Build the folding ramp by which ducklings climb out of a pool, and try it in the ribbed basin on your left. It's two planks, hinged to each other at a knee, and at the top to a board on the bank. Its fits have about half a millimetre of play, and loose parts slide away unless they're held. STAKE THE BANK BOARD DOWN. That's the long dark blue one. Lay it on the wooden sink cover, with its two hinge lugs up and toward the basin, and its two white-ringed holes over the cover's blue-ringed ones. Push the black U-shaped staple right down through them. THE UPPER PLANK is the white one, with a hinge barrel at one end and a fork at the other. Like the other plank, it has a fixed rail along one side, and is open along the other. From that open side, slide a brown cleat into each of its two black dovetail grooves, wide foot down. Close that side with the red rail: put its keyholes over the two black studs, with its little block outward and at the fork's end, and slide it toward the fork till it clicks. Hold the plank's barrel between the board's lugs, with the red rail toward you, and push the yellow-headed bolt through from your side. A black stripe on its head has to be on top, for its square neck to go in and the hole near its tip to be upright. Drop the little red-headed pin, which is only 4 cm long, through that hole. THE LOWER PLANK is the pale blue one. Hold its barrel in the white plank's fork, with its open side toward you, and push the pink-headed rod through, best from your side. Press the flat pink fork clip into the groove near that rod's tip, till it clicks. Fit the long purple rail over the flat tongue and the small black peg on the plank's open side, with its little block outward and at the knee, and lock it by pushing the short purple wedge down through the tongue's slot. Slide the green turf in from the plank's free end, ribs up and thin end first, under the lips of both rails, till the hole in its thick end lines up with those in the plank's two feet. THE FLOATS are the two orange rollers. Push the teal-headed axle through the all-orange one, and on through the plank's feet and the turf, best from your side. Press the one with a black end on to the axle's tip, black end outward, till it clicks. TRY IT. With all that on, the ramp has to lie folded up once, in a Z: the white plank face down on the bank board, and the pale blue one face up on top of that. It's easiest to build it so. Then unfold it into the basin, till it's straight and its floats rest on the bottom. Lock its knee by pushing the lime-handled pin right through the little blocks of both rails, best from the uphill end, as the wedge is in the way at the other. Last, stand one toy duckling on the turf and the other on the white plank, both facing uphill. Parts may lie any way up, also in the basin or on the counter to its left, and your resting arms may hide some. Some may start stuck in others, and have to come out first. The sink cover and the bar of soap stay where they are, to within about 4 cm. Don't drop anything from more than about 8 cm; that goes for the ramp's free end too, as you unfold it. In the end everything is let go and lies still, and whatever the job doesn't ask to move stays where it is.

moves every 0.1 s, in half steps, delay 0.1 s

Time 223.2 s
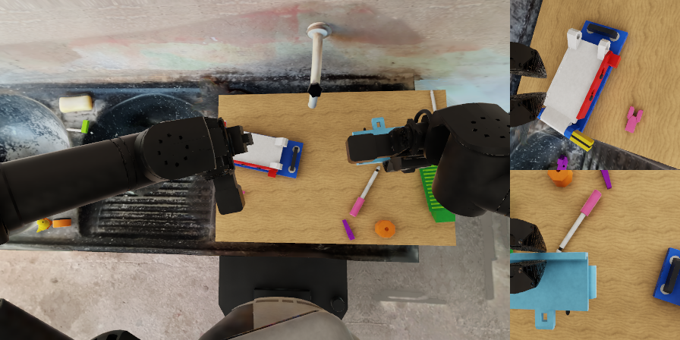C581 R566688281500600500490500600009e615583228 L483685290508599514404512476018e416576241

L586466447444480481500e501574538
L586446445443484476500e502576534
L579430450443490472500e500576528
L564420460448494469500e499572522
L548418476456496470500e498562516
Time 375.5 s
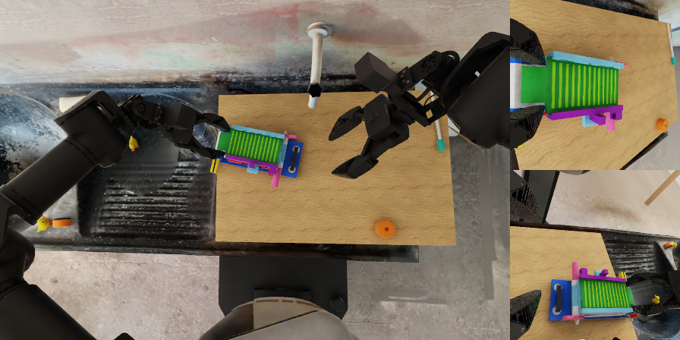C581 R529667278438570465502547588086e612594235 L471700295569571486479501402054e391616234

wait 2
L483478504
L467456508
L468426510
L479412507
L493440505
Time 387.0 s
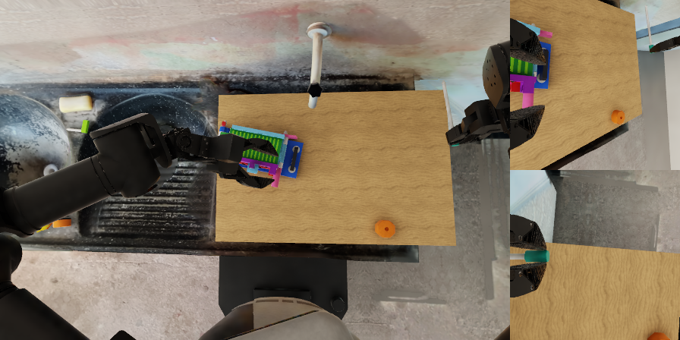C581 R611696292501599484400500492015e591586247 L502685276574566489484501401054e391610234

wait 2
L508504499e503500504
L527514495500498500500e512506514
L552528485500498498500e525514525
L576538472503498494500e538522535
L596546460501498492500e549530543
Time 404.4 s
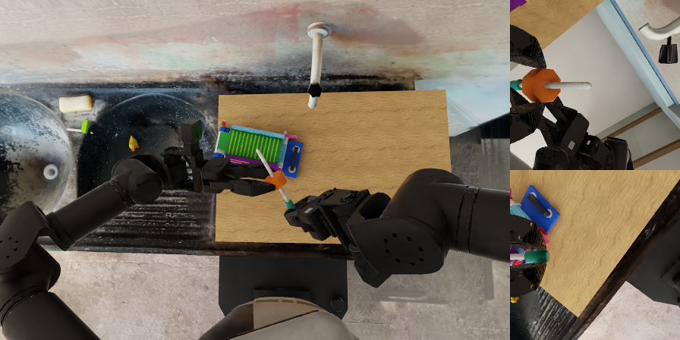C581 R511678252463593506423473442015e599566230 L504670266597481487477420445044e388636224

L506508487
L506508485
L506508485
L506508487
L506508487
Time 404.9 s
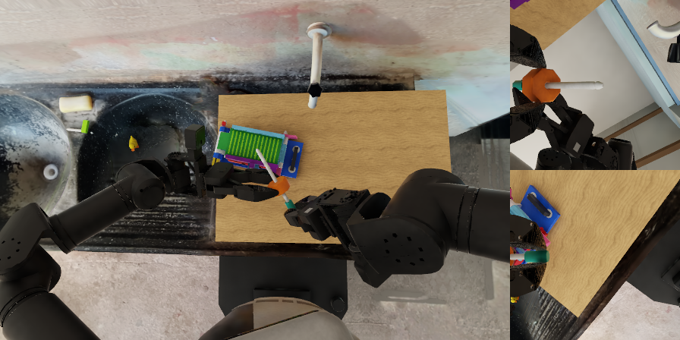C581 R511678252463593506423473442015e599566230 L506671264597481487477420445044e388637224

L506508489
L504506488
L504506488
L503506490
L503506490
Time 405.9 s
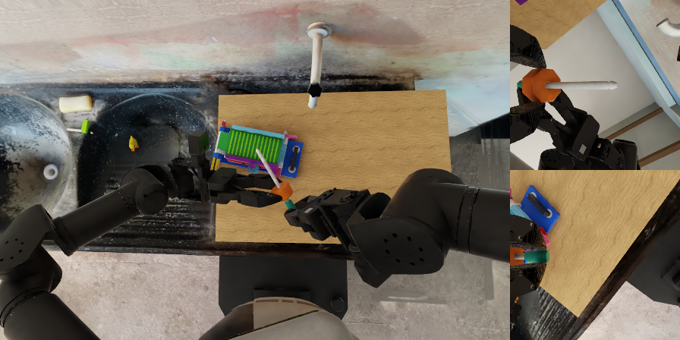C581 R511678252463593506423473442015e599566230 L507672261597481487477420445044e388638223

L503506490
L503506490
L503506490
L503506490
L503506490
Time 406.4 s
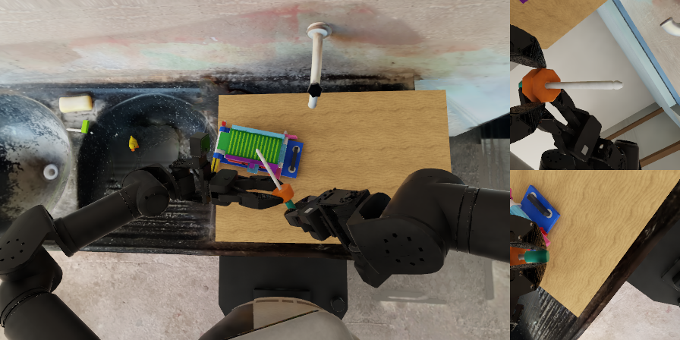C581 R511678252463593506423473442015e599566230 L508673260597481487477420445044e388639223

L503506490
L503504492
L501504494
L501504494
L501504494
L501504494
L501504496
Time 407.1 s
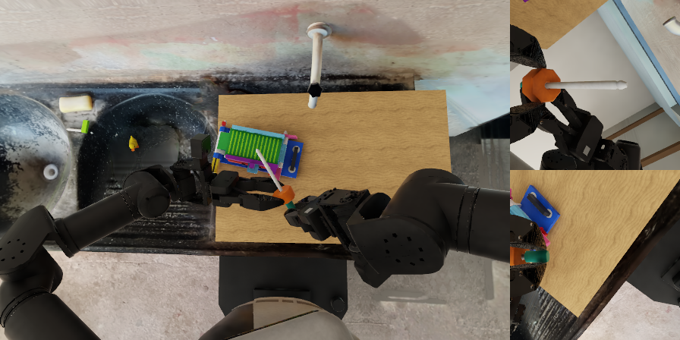C581 R511678252463593506423473442015e599566230 L508673259597481487477420445044e388639222

hold
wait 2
L500502498500500502514
L500502498500500502509
L498500500500500500507
R498498498 L499498504
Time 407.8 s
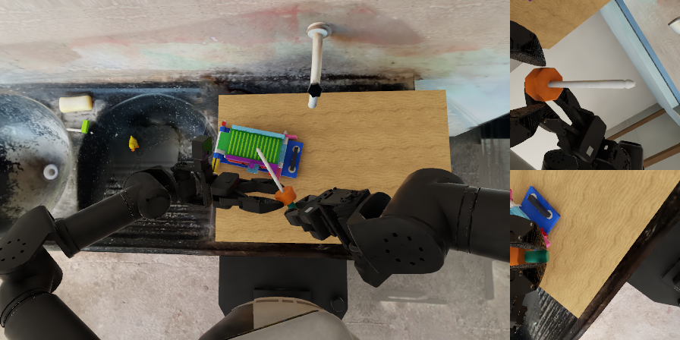C581 R511678252463593506423473442015e599566230 L509674258597481486477420445052e388639222

R498498498 L499498504
R499500496 L499498504
R499500496
L494498503502500500508
L489500505502500500508
L487502504500500500506
L488502502
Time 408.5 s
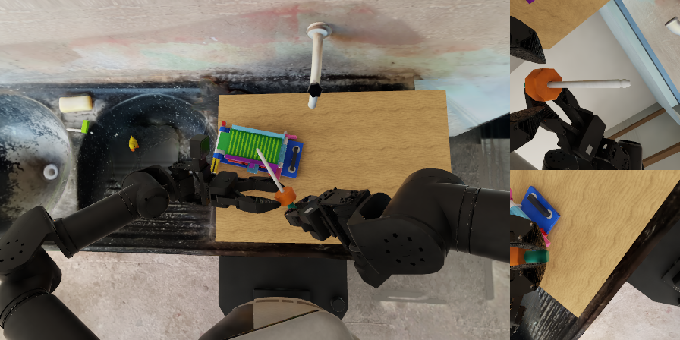C581 R511678252463593506423473442015e599566230 L507674258597481486477420445058e388638222

L488502502
L490502503
L492502501
L492502499
L492504499
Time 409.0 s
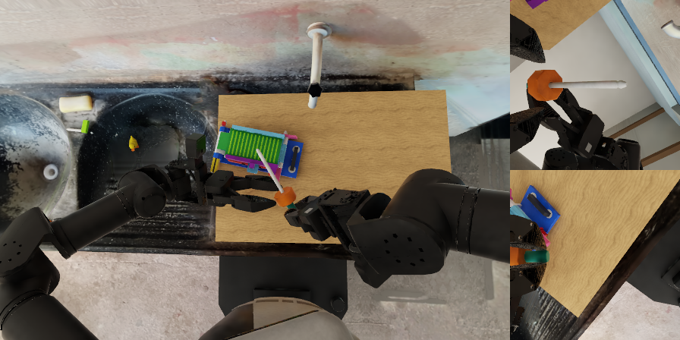C581 R511678252463593506423473442015e599566230 L505674259597481486477420445059e387638222

L492504501
L492504499
L494502499
L494502499
L494502499
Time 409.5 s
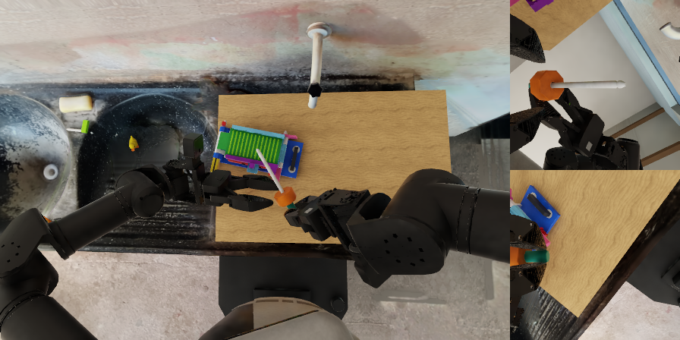C581 R511678252463593506423473442015e599566230 L503674259597481486477420445059e387638221

L494504499
L494504499
L492504499
L492502499
L494502499
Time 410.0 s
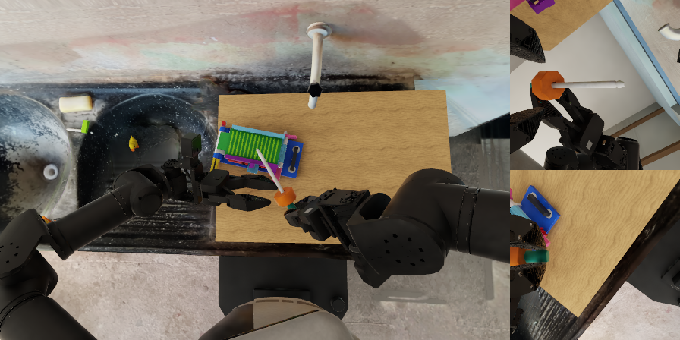C581 R511678252463593506423473442016e599566230 L502674260597481486477420445059e387637221

L494502499
L494504499
L496504499
L498502498
hold
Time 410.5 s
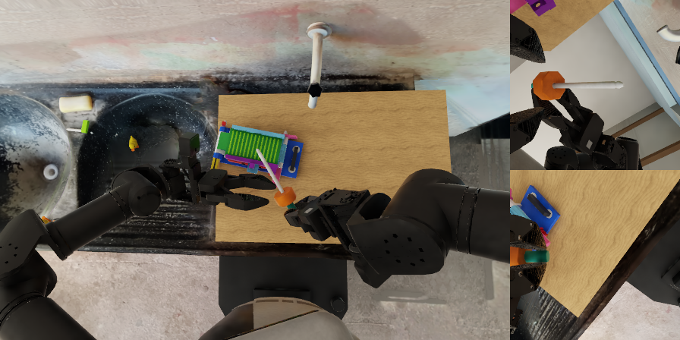C581 R511678252463593506423473442016e599566230 L501675260597481486477420445059e386637221

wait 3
L496498501506500499500e500498502
L483494510520504501500e499490508
L463490519540510503500e500476514
L442486525558516506500e499462520
L424488522569524509500e499452522
L405496516575534514500e497444522
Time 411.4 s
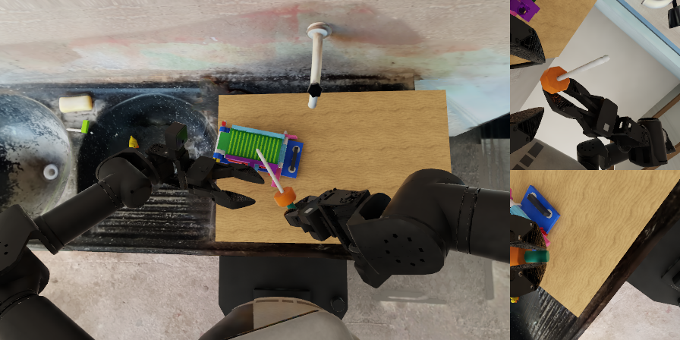C581 R511678252463593506423473442016e599566230 L492673261595491470470442424059e386631223

L386502509574542522500e498438518
L368510507569546529500e496436512
L354512509562548534500e497438508
L347514512554544537500e496444501
L359508514542538536500e496452497
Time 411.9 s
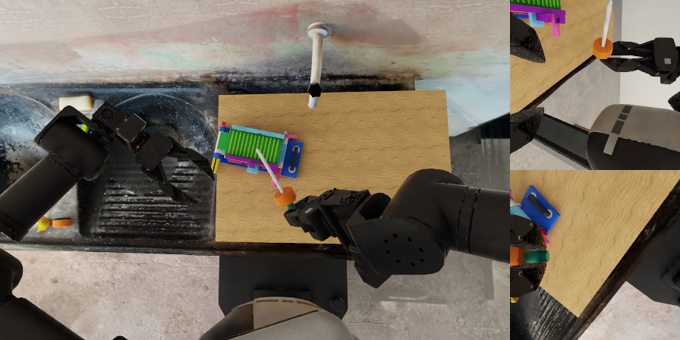C581 R511678252463593506423473442016e599566230 L459676261570539441443482420059e385617227

L385502513528528530500e498464498
L430496511516516518500e498478498
L473498505505506507500e500492500
L494500501
hold
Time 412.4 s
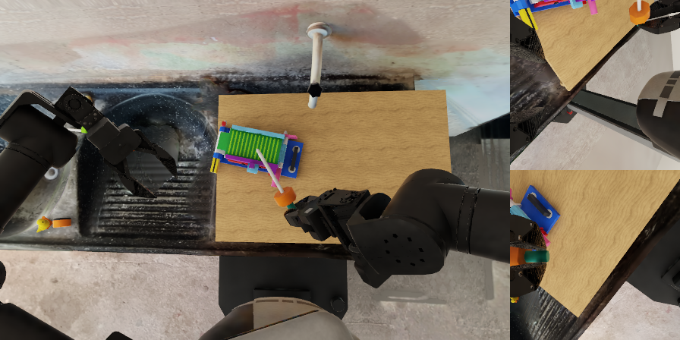C581 R511678252463593506423473442016e599566230 L438676263550561439432484428059e385610226

hold
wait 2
L502502502502500502500e500498500
L498512502503498506500e500496500
L494526503505498511500e500494500
L485542506506498515500e502492502
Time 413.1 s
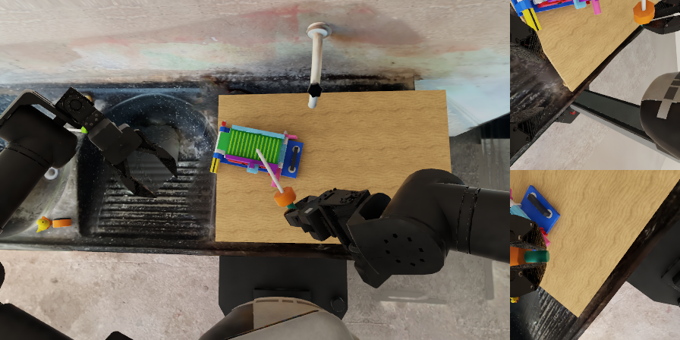C581 R511678252463593506423473442016e599566230 L438678263549564440433483428059e385609226

L477554509509496521500e502488502
L466564510515496526500e502482500
L454570512516498528500e502480500
L440574512518500533500e502478500
L425576516522500535500e502476498
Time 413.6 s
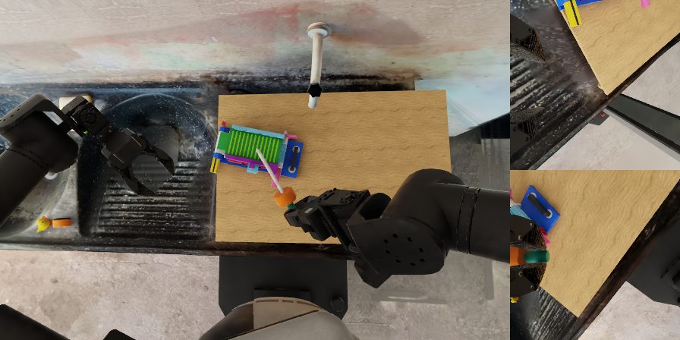C581 R511678252463593506423473442016e599566230 L429694266534580450439479424059e385606226

L413574521526504536500e501472496
L396568523530508536500e501470494
L384560525532510534500e499466492
L374548526532514534500e499466490
L366534525532518534500e500464488
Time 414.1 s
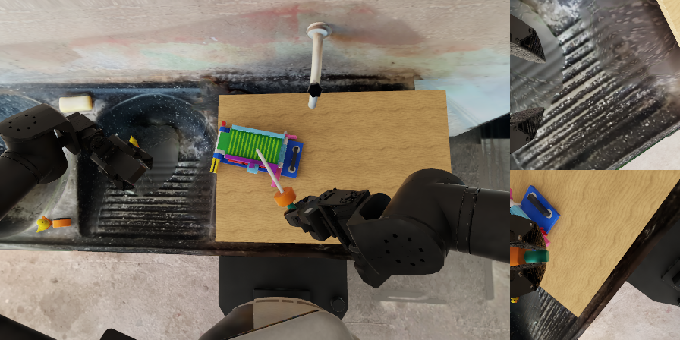C581 R511678252463593506423473442016e599566230 L403712274504596474440481422059e385598225

L366520525530524530500e500462484
L366508521529528528500e498462482
L373498516527530526500e499462478
L382488507523534521500e497460473
L393480498520536517500e498462471
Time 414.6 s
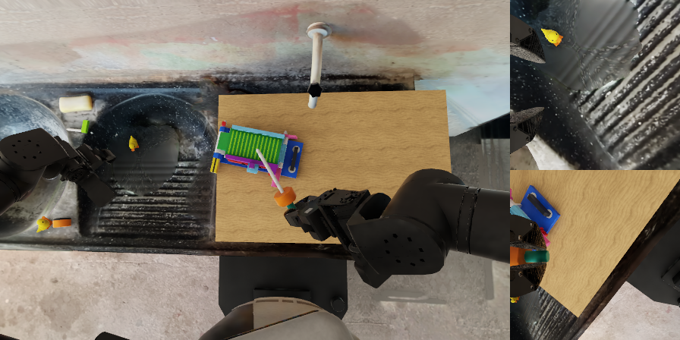C581 R511678252463593506423473442016e599566230 L370716281476597505426485435059e385589221

L405476487516536514500e498462469
L421476473511536509500e498464467
L435476461505536505500e498466466
L448478451502536502500e499468464
L459482440500534500500e499470464
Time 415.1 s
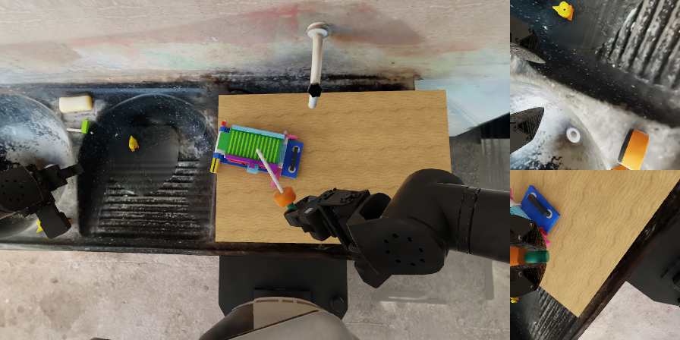C581 R511678252463593506423473442016e599566230 L348709275475593526407484466059e385580212

L473486430497530496500e499472464
L480488425493528493500e500476466
L488490424493526493500e500478466
L496492425493522493500e500482468
L501494428491518491500e500484472
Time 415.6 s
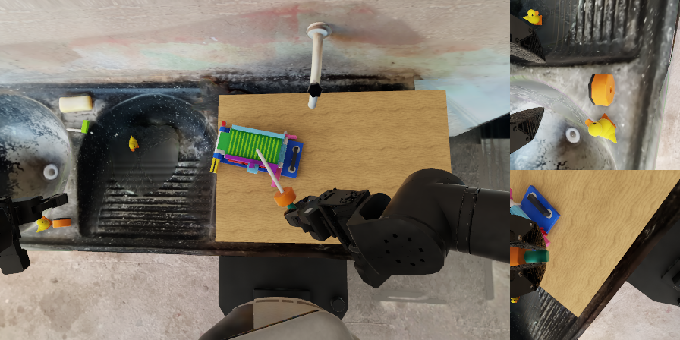C581 R511678252463593506423473442016e599566230 L344707256487596526401489492059e385574204

L504496438491514491500e501488476
L505496450493510493500e501490480
L507498463497508494500e500492486
L505498476499506496500e501496492
L503500490e501498496
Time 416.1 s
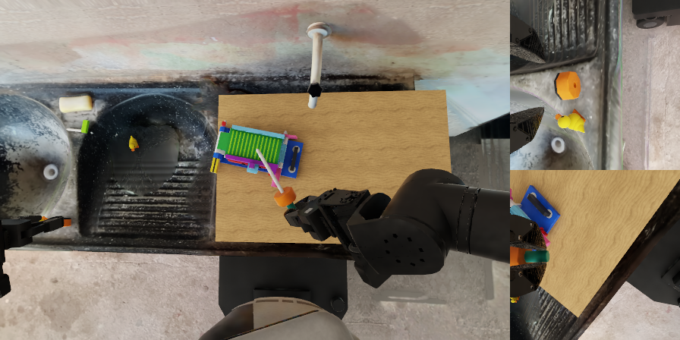C581 R511678252463593506423473442016e599566230 L344706244495598521400495501059e385572200

hold
L504500503
hold
L504500503
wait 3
L500512500496494497500
L498524498494488497500
L497530496492488497500
L495530493493488495500
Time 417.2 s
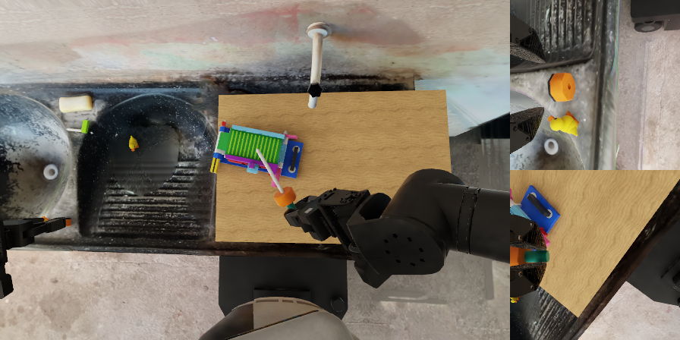C581 R511678252463593506423473442016e599566230 L345710244496598518400497496059e384574201

L494518497496492497500
L496520497496494499500
L496526497496494499500
L498524498496494497500
L498520500
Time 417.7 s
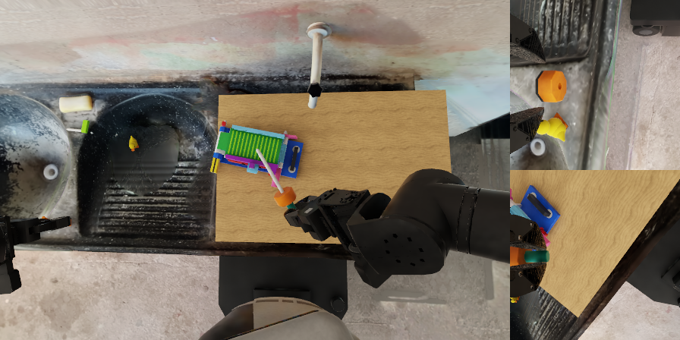C581 R511678252463593506423473442016e599566230 L344715243497599514401499490059e381579203

L497522504
L498516500
L498506498
L496500497500500502460
L498500498500500502460
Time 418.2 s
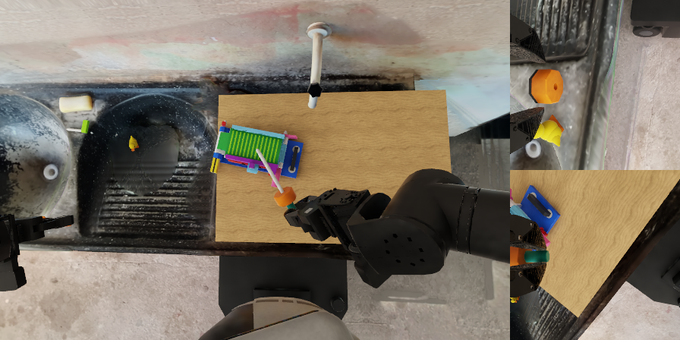C581 R511678252463593506423473442016e599566230 L344718244497599514401499489051e380582203

L498500498500500500460
L498500498500500500460
L496500497500500500460
L498500498500500500460
L500490500
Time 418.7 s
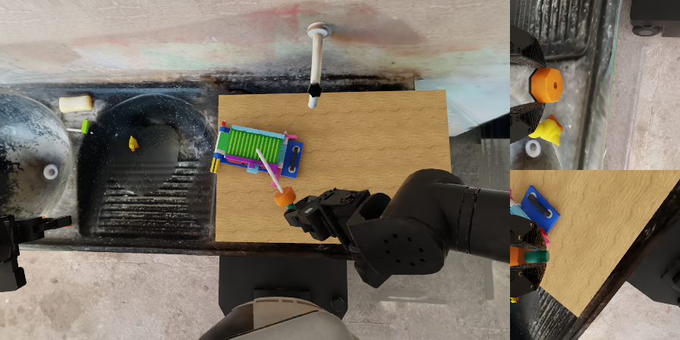C581 R511678252463593506423473442016e599566230 L344718244497599514401499489044e381581203

L500478500
L500456502
L500440500
L498432500
L498432498
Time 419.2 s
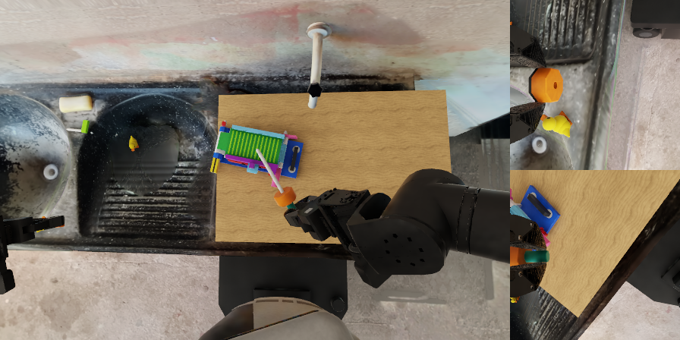C581 R511678252463593506423473442016e599566230 L344707244497599515401499490044e384575203

L500460498
L500486500
L503500496
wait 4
L499498504e502498502
L498492518499502504490e505498509
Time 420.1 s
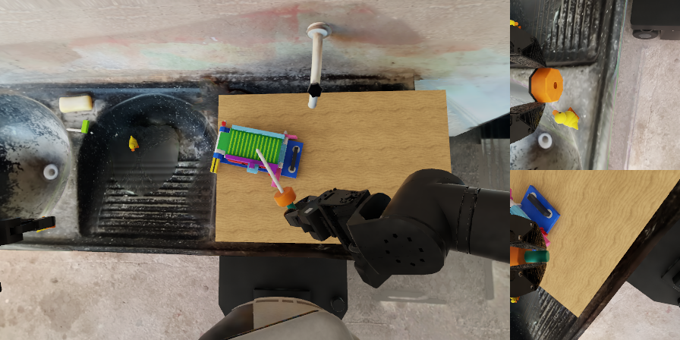C581 R511678252463593506423473442016e599566230 L344702244497599514401499489044e387570202

L493486541501504508490e508496517
L491478565505504511490e512496528
L495472584504506513490e517496537
L503470601504508515490e520498545
L516468621506508515490e523502552
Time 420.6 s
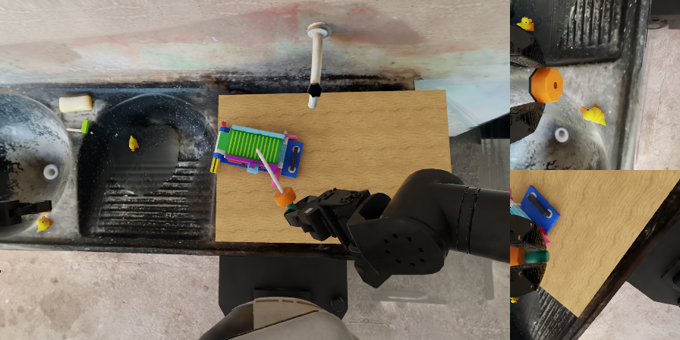C581 R511678252463593506423473442016e599566230 L343696260488598517401490493044e390570210

L533470631506510513490e527504558
L554474640507512511490e532508563
L578480645507514509490e536514567
L604488647505514507490e539518570
L629498642506514503490e541526570
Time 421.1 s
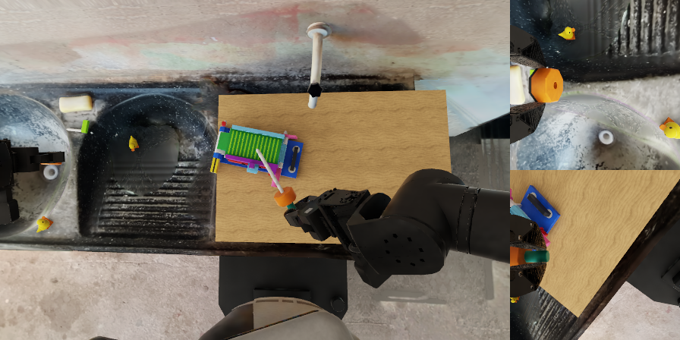C581 R511678252463593506423473442016e599566230 L357690294481596522402480500044e398572225

L654508633504516497490e545530569
L674518618503514492490e546536567
L690524602501514490490e548540563
L703528581500514486490e549544559
L712530562498514482490e548546553
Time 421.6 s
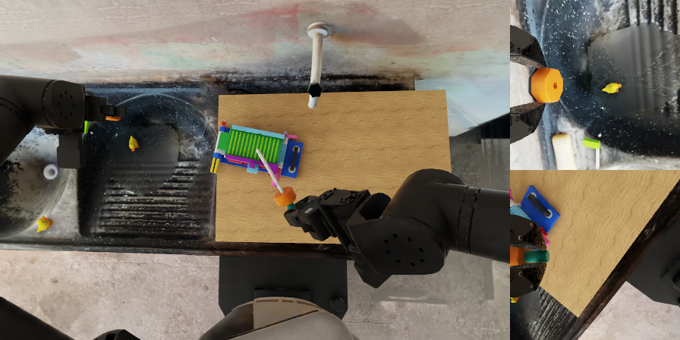C581 R511678252463593506423473442016e599566230 L396694319488596526402485510044e409580240

L713530540495512477490e546550548
L707528521493510477490e545552542
L697524508493510477490e542550536
L686518494491508475490e538548531
L665510485489506476490e535546525
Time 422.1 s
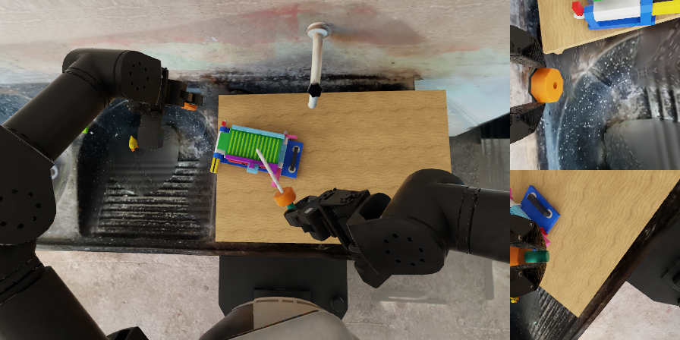C581 R511678252463593506423473442016e599566230 L451701325511598519402507519044e420592251

L644506483491506479490e532542520
L621502482492504481490e526536516
L595500480492504485490e521530511
L568498487493502489490e515522508
L541498495497500494490e509514505
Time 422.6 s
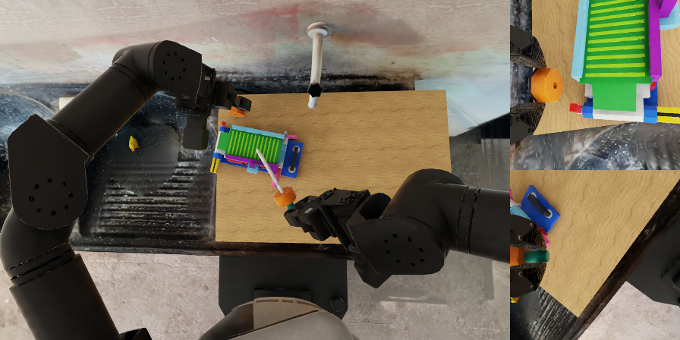C581 R511678252463593506423473442016e599566230 L479702320526596511405523521044e426600255

L516498500e502504500
hold
hold
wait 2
R491504505e493504509
R470518514503500496490e472514533
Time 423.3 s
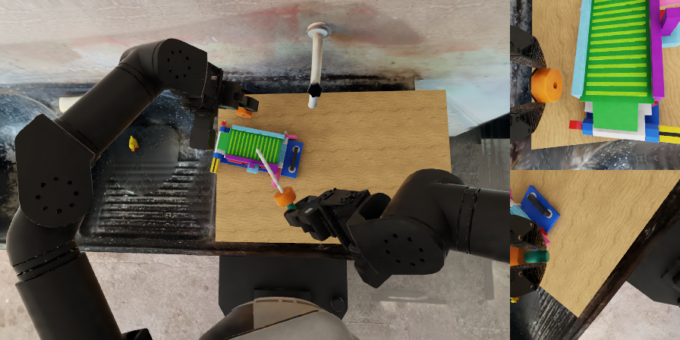C581 R510678252463593506423473442016e596568233 L481702320527596511405524521044e427602255

R439534520507502493490e446532561
R406544512505500495490e427554579
R380548492500500500490e414574586
R366544474497502504490e411586577
R371534455493504505490e417590564
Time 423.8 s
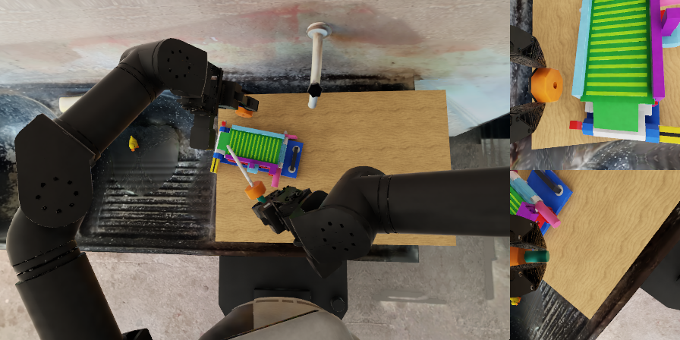C581 R487688255467594512421479443016e582579247 L481702320527596511405524521044e427602255

R389520451491504507490e432580543
R428510462493502505490e456554525
R468504482e481524510
R492500497
R498500502
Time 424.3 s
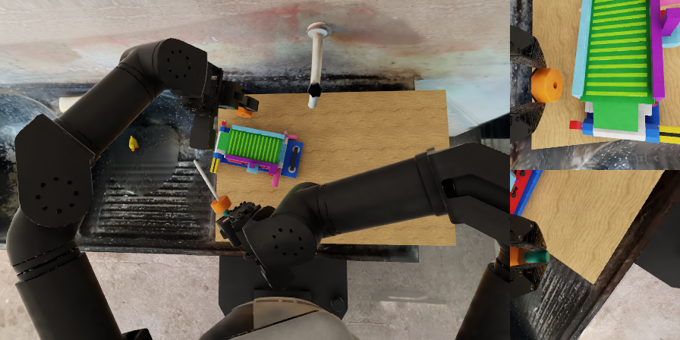C581 R472691247464593508421474445015e571592255 L481702320527596511405524521044e427602255

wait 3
R494500499500504502490e500508502
R482502498495510505490e503528506
R471506490491516509490e505556511
R463510491485528510490e506584513
R459514489480534512490e509604509
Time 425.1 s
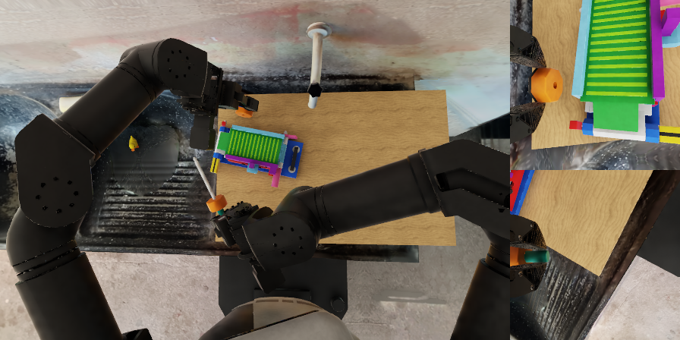C581 R467692248461592509417469454016e571600256 L481702320527596511405524521044e427602255

R465520487474540511490e510616501
R476524487471544508490e513620494
R488528484467544506490e512616483
R498532482467542502490e511608477
R507532481470538498490e510592473
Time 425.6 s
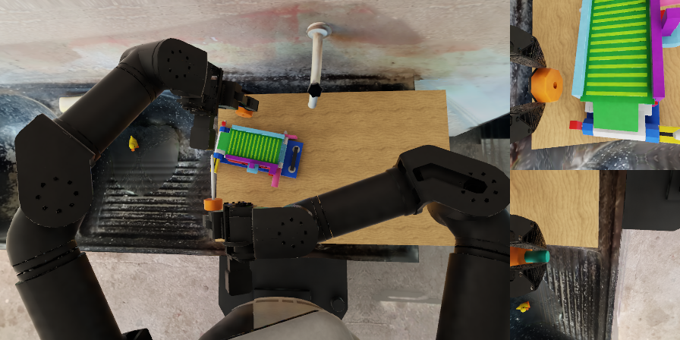C581 R462698246458591503409458497016e573626255 L481702320527596511405524521044e427602255

R507526481474528499490e507570475
R504516486484516500490e506542483
R503506494494506501490e503518492
hold
hold
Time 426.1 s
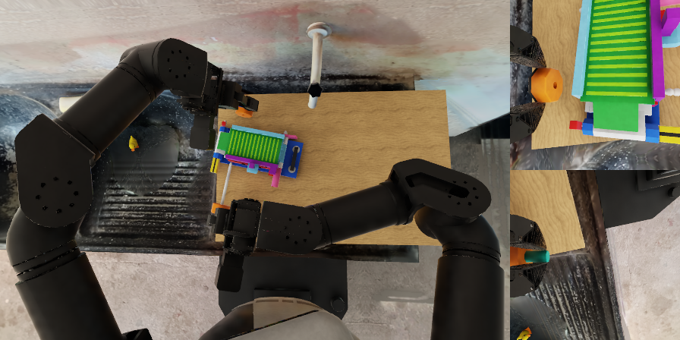C581 R463702243459591497410461520015e575640251 L481702320527596511405524521044e427602255

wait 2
R500500502
R501500504
R501498506
R501498506
R501498504
R503500504
